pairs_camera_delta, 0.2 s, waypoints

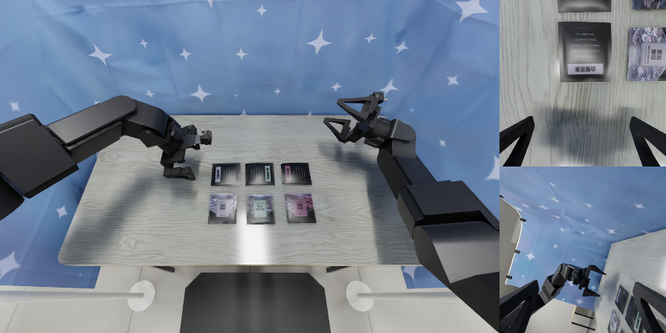R 225 -142 589, -90 -42 10, -1 25 97, 98. L -158 -13 630, 34 47 82, 0 87 -50, 99. Base. Camera 610, 0 -50 -87

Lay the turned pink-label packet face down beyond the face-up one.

done
